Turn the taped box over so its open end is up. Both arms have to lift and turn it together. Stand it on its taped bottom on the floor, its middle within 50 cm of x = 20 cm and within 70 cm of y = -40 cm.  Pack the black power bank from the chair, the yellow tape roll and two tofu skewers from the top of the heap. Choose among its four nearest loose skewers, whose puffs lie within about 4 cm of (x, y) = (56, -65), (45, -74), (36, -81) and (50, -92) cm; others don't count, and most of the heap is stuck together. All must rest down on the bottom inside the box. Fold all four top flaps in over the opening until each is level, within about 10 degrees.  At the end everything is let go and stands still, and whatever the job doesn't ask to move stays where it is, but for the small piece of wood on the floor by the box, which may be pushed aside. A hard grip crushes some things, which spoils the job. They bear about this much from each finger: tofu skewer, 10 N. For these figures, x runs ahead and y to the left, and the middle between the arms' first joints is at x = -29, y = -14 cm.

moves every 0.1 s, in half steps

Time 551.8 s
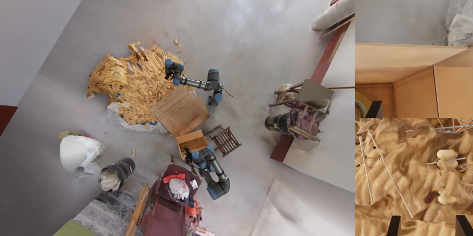C588 R475831392493600495444492417044 L522832163444579527477454586072

L496248410565466519500
L525210363576464520500
L527240372567468520500
L560266350563472520500
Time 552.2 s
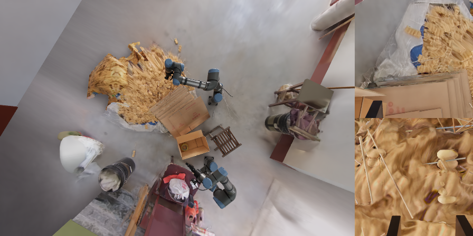C588 R475831392493600495444492417044 L525787142429557542470422555072

L592272322566474522500
L584296341560478520500
L593350357548484516500
L595382374540486514500
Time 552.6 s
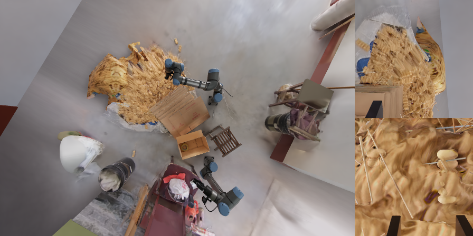C588 R475831392493600495444492417044 L541753115418532547475405521072

L599380367539486516500
L546452443517496507500
L511488485
hold
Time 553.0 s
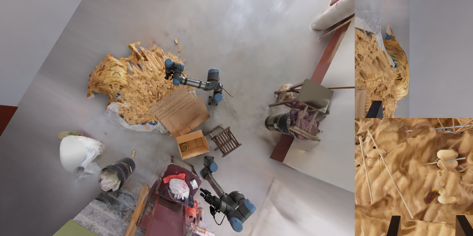C588 R475831392493600495444492417044 L550742103415522548480402508072

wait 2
L499502497501498498500
L494508494500492491500
L485518487502482480500
L472528477505474471500
